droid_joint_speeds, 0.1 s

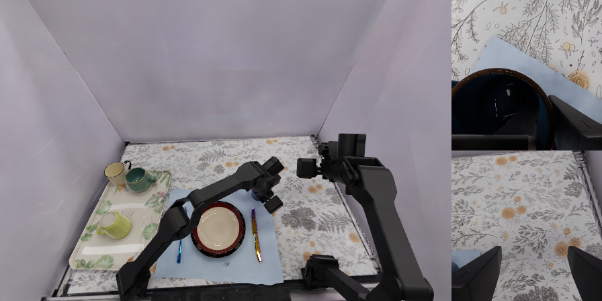R joints -6 63 72 -57 0 0, 291 -335 278, 67 -7 -74, -10 -99 0, 50. L joints -59 139 129 -59 1 2, 287 -172 95, 18 -32 -93, -88 -48 0, 6. Camera -71 -13 797, 66 -1 -75, -3 -100 -2

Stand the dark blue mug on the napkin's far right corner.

[0.00, 0.00, 0.00, 0.00, 0.00, 0.00, 0.42, 0.00, -0.04, -0.23, 0.20, 0.00, 0.00, 1.00]
